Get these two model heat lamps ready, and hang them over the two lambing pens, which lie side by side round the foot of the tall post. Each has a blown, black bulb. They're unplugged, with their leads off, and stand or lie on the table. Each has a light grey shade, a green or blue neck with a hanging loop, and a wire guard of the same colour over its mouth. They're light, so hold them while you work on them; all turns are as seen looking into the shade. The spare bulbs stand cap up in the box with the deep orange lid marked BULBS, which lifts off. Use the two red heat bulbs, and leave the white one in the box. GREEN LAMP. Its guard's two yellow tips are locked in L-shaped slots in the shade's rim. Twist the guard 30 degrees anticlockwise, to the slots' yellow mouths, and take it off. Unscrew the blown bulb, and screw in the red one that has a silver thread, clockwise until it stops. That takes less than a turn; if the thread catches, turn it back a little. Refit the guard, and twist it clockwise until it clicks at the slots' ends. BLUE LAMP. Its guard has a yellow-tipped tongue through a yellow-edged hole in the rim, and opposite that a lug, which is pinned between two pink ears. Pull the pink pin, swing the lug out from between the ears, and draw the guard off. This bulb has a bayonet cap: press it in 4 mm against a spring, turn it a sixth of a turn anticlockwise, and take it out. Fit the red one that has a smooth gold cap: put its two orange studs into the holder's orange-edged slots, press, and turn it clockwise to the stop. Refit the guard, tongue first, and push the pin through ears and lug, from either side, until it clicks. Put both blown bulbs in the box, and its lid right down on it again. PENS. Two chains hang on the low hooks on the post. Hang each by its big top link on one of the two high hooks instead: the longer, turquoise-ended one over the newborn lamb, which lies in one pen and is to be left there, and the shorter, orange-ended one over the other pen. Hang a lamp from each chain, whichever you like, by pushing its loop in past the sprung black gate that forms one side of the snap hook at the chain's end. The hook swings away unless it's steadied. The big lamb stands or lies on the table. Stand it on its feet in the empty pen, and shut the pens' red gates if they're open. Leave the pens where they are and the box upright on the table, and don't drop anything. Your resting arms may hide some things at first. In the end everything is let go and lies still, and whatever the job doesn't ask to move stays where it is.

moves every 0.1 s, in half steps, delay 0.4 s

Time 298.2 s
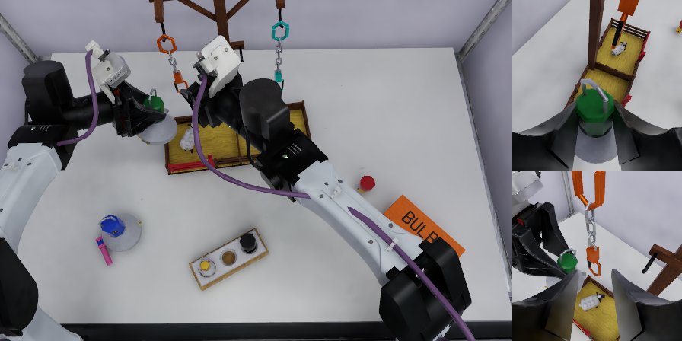C568 R470647353428506569569502572039 L450674354585528545549490413036

L497496510506498502490
L496498508
L496500504
L498502504
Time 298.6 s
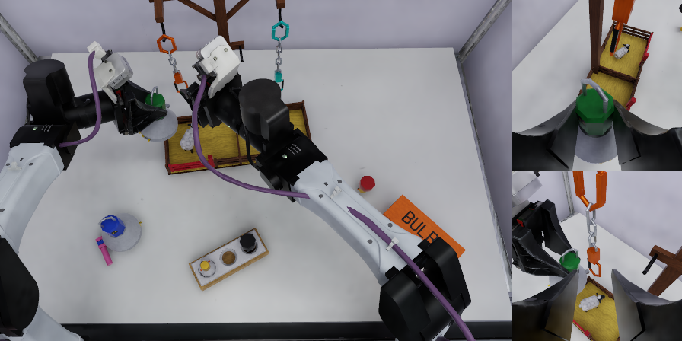C568 R470647353428506569569502572039 L451672355585527545547497412036

hold
hold
hold
hold
